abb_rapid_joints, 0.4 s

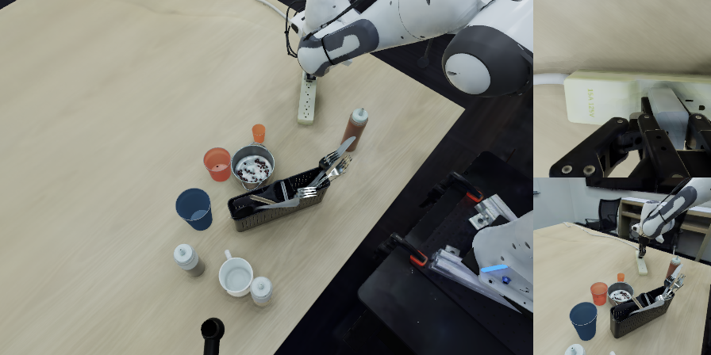R joints 5 49 -12 -92 7 147 -49, 715 -88 42, 11 -11 -99, -63 76 -16, 23. Camera 237 549 894, 33 -30 -90, -69 -73 -1
MoveAbsJ [4.9,49.2,-12.1,-91.6,7.1,147.0,-49.0], vmax, fine, tool0;
g_MoveTo 22.8;

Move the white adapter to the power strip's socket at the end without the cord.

MoveAbsJ [12.6,46.2,-18.8,-99.1,3.0,154.5,-42.8], vmax, fine, tool0;
g_MoveTo 0.2;
